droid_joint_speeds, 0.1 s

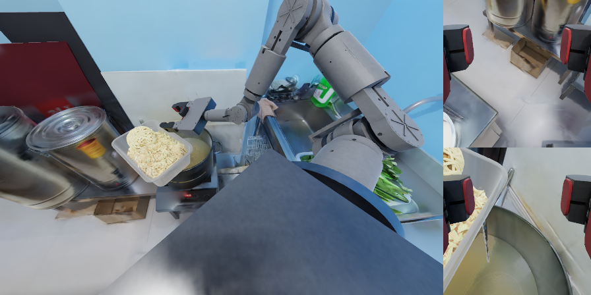R joints 22 71 100 106 -21 -53 -35, 772 -252 396, 88 21 -42, 36 -88 32, 106. L joints 20 -80 -54 -115 19 -76 -155, 333 493 608, 78 -1 -62, -2 -100 0, 106. Torso joints 513. Base. Head -42 50. Camera 122 -40 876, 48 -44 -76, -67 -74 0

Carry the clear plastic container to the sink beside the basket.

[-0.42, 0.42, 0.20, 0.00, 0.59, -0.65, 0.82, 0.00, 0.00, 0.00, 0.00, 0.00, 0.00, 0.00, 0.00, 0.00, 0.000, 0.000, 0.000, 0.00, 0.00, 0.00]
